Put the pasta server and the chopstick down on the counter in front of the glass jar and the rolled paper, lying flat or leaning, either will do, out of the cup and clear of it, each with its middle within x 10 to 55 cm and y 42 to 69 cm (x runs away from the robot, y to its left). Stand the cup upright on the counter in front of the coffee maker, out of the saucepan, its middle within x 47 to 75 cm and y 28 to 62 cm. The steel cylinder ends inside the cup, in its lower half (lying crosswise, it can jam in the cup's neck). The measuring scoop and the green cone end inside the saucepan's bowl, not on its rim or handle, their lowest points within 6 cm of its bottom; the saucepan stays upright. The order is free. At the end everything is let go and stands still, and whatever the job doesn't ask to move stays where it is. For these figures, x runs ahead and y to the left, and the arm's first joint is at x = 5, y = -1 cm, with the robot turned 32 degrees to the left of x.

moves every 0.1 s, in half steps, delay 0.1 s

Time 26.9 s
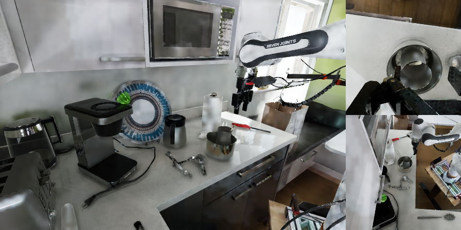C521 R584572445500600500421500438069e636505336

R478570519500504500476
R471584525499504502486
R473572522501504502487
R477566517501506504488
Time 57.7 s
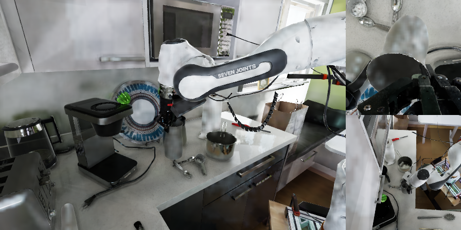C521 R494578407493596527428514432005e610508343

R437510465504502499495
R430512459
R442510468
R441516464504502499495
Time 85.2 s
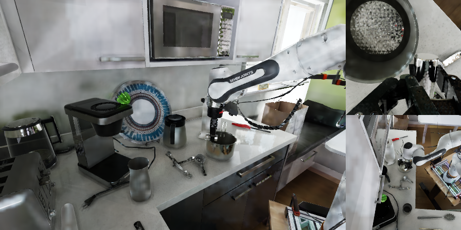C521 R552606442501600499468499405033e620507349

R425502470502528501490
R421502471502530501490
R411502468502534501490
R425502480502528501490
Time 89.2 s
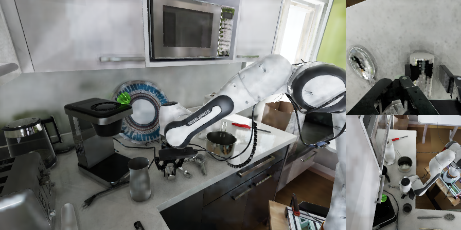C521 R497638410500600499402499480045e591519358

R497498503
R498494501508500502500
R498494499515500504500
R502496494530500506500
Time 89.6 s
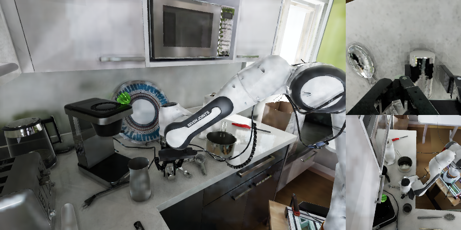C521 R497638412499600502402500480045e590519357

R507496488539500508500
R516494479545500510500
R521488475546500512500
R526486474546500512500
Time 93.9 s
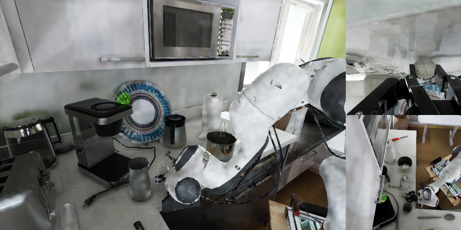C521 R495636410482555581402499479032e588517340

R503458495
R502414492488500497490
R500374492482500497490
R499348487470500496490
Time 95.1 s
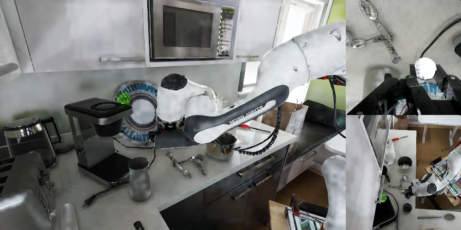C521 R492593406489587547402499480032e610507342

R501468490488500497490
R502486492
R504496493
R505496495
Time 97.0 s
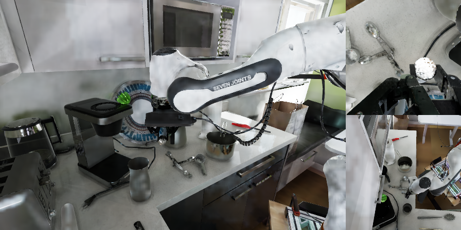C521 R490584401496596526400497494032e605509343

R401484445434534499490e378568561
R403478437432528500490e384576569
R409468438434522501490e396580572
R423462448440516501490e409578571
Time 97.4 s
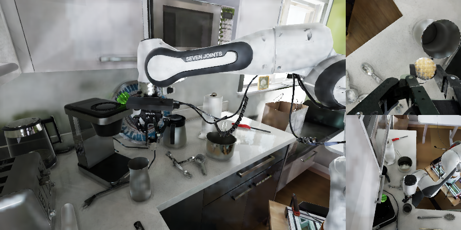C521 R479580390497600492400498508032e593516350

R438462461450512501490e425570563
R452472477465510501490e443558549
R465486493482510499490e459542530
R475498500493510496490
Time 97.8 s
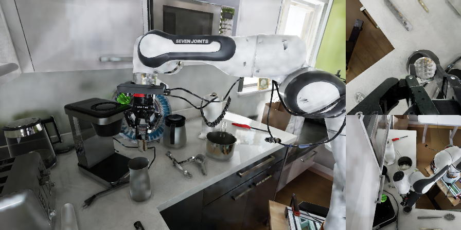C521 R473573383495594467401498510032e585523357

R481506501497510495490
R485508502499510496490
R489510503500512494490
R491510504500512494490
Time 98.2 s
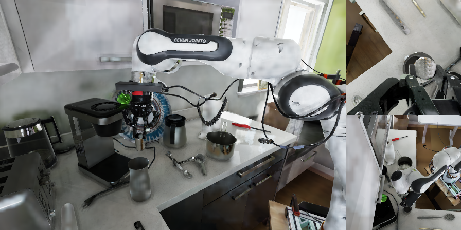C521 R471572382494593464401498510032e583525359

R491510504501510496490
R493508502501506496490
R496504501
hold
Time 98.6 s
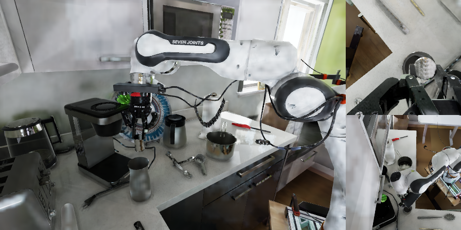C521 R470574383495593464401500514032e581526359

hold
hold
R504500501
R505502503
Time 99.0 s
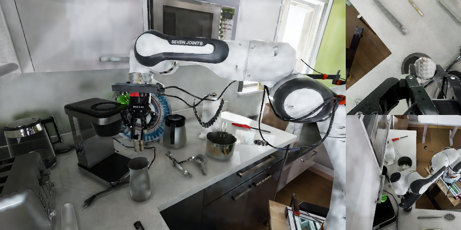C521 R469574382495593464401500514032e581527359

R505502505
R505502503
R503502503
hold
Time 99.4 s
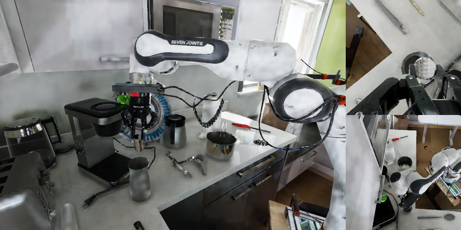C521 R470574383495593464401500515032e581527359

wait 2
R500518500
R498534501
R494552500
R489564503
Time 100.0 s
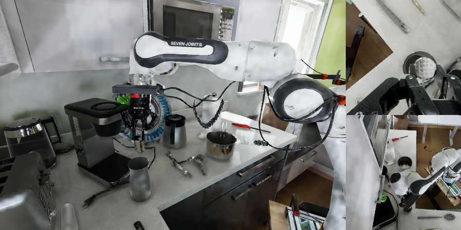C521 R470576383496593464401502515032e581527359

R484570504
R484572504
R489572503502498507490
R491570504502498507490
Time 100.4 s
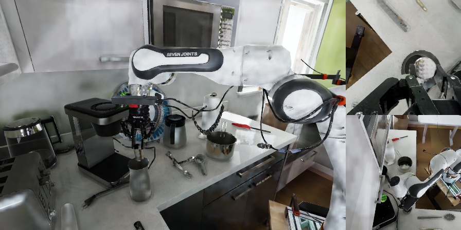C521 R469585383497593464401503515032e580527359

R495568503500498506490
R498566501
R499560502
R498554499500498506490
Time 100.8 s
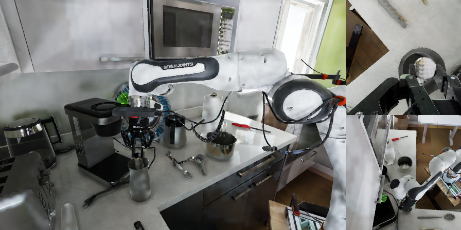C521 R468595383497593464401502515032e580527359

R498544499500498506490
R496536499500498506490
R496530499500498506490
R494528498500498506490
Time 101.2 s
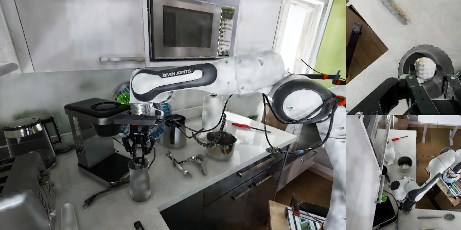C521 R469601383497593464401503515032e580527359

R494530498500498506490
R494530498500498506490
R494524498500498506514
R494516500500498506510
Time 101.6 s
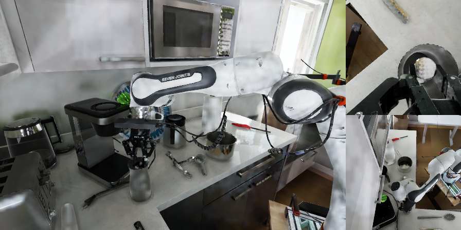C521 R469604383497593465401503515032e580527359

R494510500500498506510
R494506500500498506509
R494506500500498506500
R494506500500498506500
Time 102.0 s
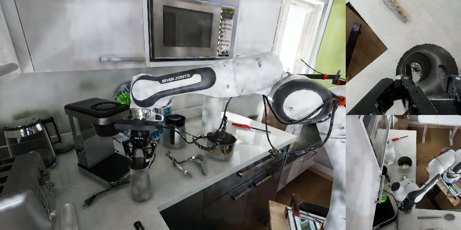C521 R469605383497594465401502515042e580527359

R496506499
R499504498
R501502496
R501498496
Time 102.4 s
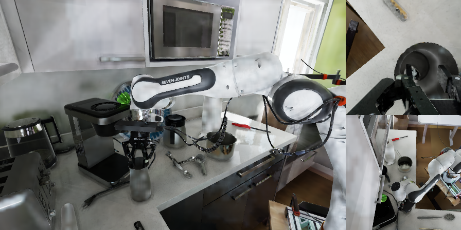C521 R468606384495594465401500514041e580527359

R503496497
R502494499
R502478499
R502462501
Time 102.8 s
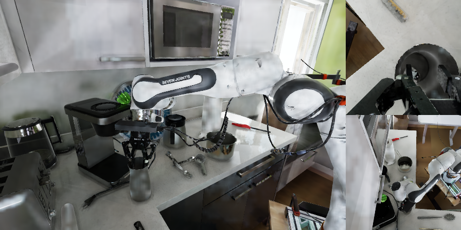C521 R468606383494593465401499514041e581526359

R506432502
R510408503
R524394511
R535392518
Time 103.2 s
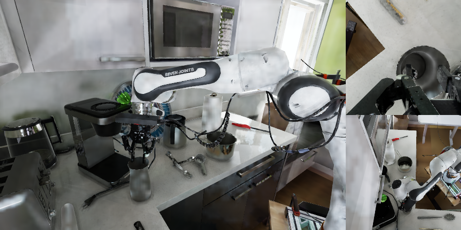C521 R468597383493594466401497513041e583525358

R540410521497502495500
R537428522496504493500
R527458515496504493500
R514480508496502493500
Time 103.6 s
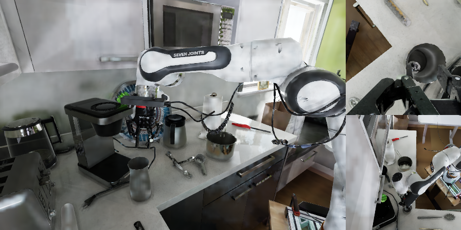C521 R473584386493594466401497513041e586522357

R505494503496502493500
R502500501497502495500
R501500502497502495500
R499500502497502495500
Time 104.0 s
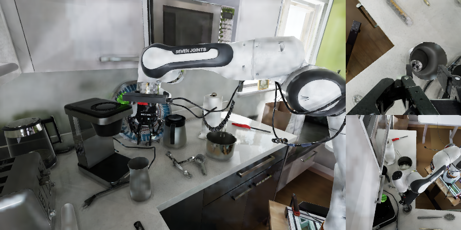C521 R475582386493594466401497513041e587521357

R504504507e491510510
R510516525503502497500e498504506
R524536550511502499500e512492503
R548558577519500499500e528480495
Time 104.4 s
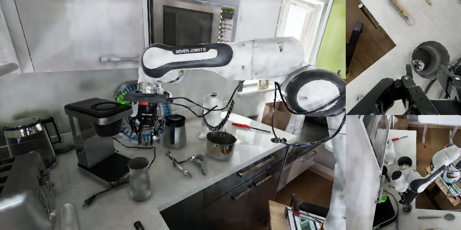C521 R476583388494594465401499514041e587521358

R574580603529496499500e547468488
R605594617535492501500e566454478
R636598619539486502500e585444469
R665600612539482500500e600436460
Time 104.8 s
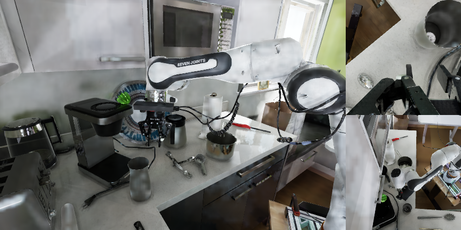C521 R484594403496597476401499514041e590519358

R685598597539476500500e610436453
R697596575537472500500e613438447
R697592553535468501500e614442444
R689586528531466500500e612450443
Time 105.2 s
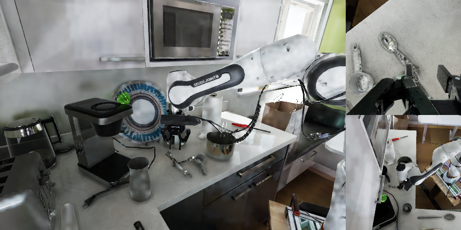C521 R507609421499600493400499506041e601513355

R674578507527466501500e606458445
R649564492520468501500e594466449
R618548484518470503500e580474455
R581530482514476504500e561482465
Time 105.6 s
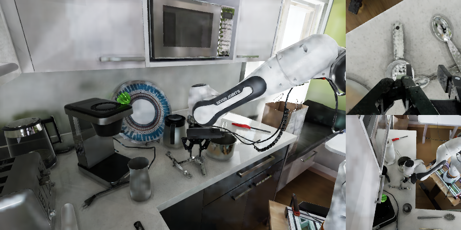C521 R531622426501600504400501494041e612508350

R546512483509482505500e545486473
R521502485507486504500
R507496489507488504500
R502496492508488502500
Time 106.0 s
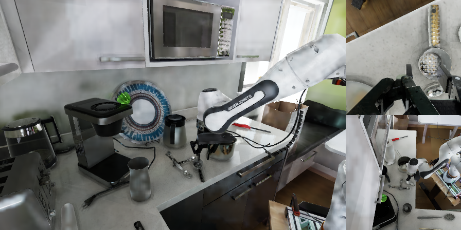C521 R539625424500600506401501490041e617507347

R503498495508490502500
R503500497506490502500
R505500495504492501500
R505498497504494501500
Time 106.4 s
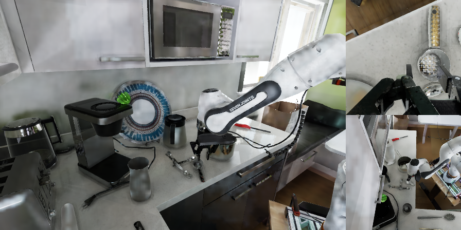C521 R539625424499600508401500487041e618506347

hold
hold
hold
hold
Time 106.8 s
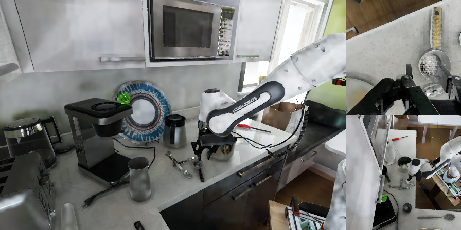C521 R539624423499600509401500484041e619506346

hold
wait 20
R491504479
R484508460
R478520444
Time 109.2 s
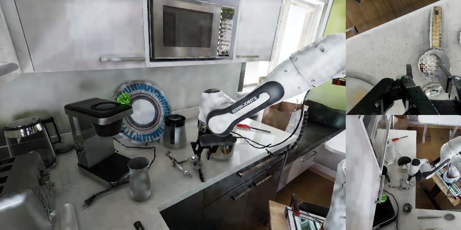C521 R538625423499600509401500484041e619506346

R474532433
R483548446
R493560463
R501560482
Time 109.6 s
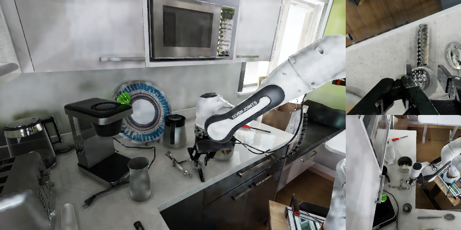C521 R534629416499600508401500483041e617506346

R505556491
R504544493
R503534495
R503522495499506502460
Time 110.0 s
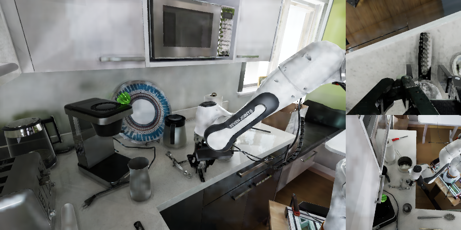C521 R534636415499600508401501483041e614507348

R503512495501506502460
R503504495501504502461
R504502493501504502471
R506502493499504502481
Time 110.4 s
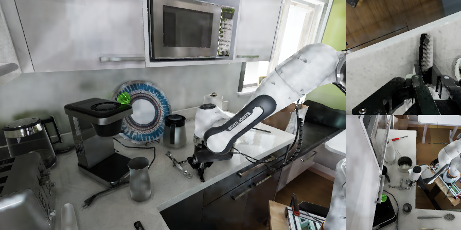C521 R534638415499600509401500484019e612508349

R506502493499504502481
R506502493499504502481
R506502493
R506502491
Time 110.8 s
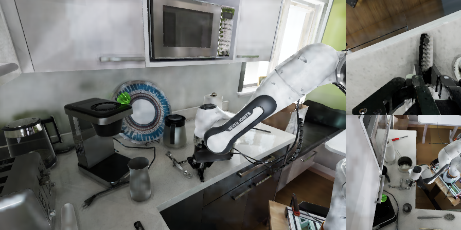C521 R534638415499600509401500485019e612508348

R506502493
R506502493
R503482495
R503462497
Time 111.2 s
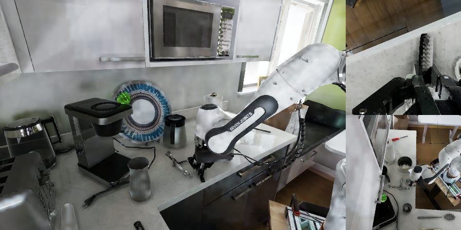C521 R535638414498600509401499485019e613507348

R502424499
R502390501
R502360507
R505344512
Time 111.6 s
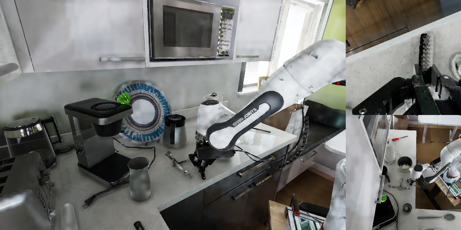C521 R535632414498600509401499486019e617506345

R509342515
R512348518
R512372518
R510394517499494496490
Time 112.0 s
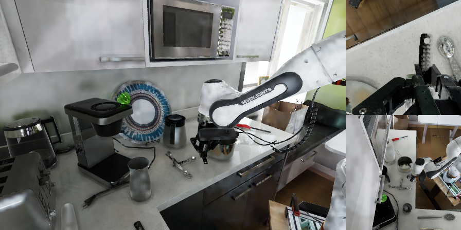C521 R536611415497600509401498488019e627505340

R506430516499494496490
R503458513499494496490
R503476513499494496490
R501484511499492496490
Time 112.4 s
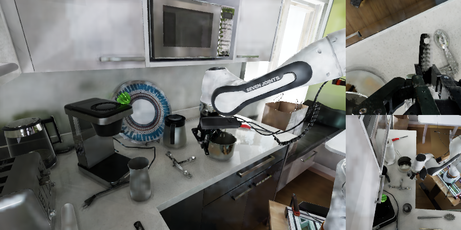C521 R537602416497600509401498488019e630504338

R501484511499492496490
R501484511499492496490
R501484511499494496490
R499488510
